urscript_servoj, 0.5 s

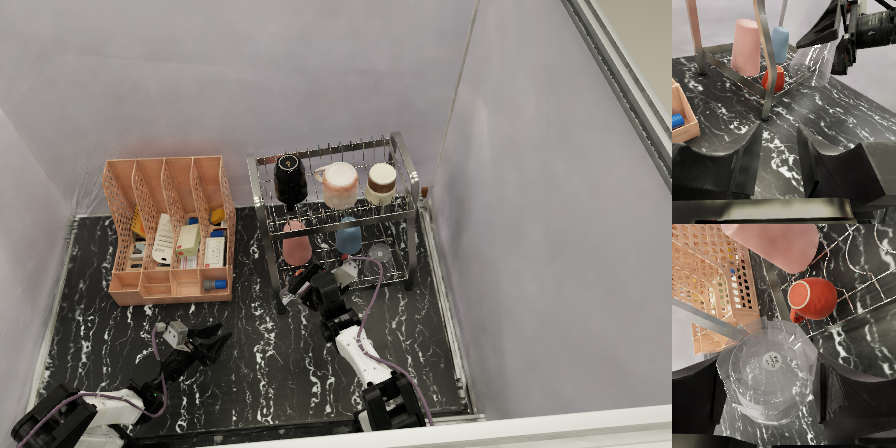R joints 20 71 43 -2 4 56, 355 -158 177, 84 22 -49, -22 -69 -69, 74. L joints -42 76 10 73 3 -15, 248 52 179, 70 -70 13, -71 -66 24, 34. Camera -320 -183 1419, 57 -5 -82, -8 -100 0
servoj([0.3451, 1.2441, 0.7591, -0.0269, 0.0763, 0.9733]) # right
rq_move(43) # right
servoj([-0.7251, 1.3283, 0.1701, 1.2757, 0.0486, -0.2617]) # left
rq_move(156) # left

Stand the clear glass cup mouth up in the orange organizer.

servoj([0.4364, 1.2423, 0.8433, -0.1795, -0.0639, 1.3589]) # right
rq_move(160) # right
servoj([-0.8852, 1.4166, 0.2822, 1.3900, 0.0083, -0.2753]) # left
rq_move(157) # left
